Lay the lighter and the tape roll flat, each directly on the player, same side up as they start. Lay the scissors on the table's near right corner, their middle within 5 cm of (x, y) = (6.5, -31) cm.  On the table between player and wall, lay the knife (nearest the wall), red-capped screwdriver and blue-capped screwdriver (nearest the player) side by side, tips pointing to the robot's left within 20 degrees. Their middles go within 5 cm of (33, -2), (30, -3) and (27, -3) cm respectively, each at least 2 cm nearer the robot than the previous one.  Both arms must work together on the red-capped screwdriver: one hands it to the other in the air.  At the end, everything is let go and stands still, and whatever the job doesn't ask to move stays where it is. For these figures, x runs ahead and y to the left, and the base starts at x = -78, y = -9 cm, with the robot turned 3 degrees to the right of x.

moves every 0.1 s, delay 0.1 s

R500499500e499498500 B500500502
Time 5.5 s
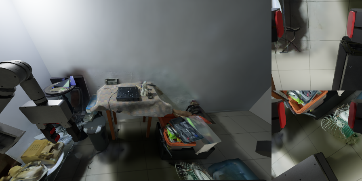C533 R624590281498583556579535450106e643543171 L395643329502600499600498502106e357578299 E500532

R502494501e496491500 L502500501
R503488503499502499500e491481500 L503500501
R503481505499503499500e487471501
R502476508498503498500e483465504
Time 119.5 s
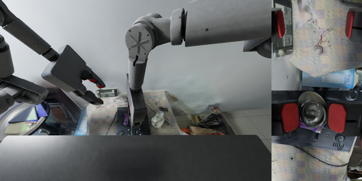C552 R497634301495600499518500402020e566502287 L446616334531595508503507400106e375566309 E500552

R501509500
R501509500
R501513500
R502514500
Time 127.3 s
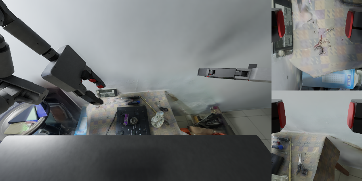C552 R602588353439548563579546540106e677541215 L446616334531595508503507400106e376566309 E500552

R503499499504500499500e499506493
R502499499e499503495
Re500501499
hold
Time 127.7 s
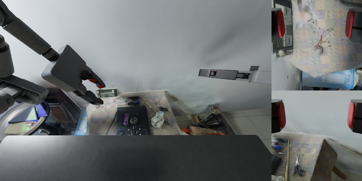C552 R603587352440547565579545542106e677544212 L446616334531595508503507400106e376566309 E500552

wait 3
R502502500e500500501
R507506499e500504499
R513512497501499499500e499509497
R517519495502498498500e499515495
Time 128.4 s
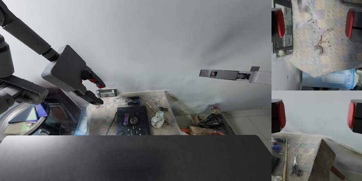C552 R606590352440547565580543542106e676546211 L446616334531595508503507400106e376566309 E500552

R520524493e498520494
R519529490502497500500e497525493
R516534488503495500500e497530495
R510538486504494500500e495534497
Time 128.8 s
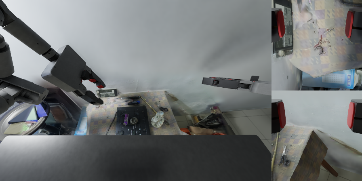C552 R614601349438546564579541546106e676554210 L446616334531595508503507400106e376566309 E500552

R501540486505493501500e494537499
R492542485506491502500e493540504
R482541485507489503500e492541509
R472538486508488503500e491542515
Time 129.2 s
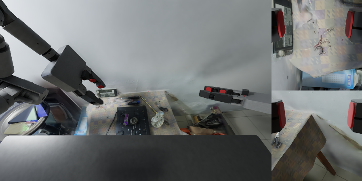C552 R613620342430540559572538559106e673570211 L446616334531595508503507400106e376566309 E500552

R463536486509486503500e489541519
R456531487511484503500e488539526
R452525488512484504500e487536529
R449519489513484504500e486533532
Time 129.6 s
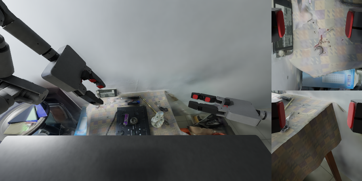C552 R597635336417529548555530577106e669587220 L446616334531595508503507400106e376566309 E500552

R450514489513484503500e486528534
R453510490513485502500e486523534
R456507490513486502500e486519534
R462504491512487502500e487514533
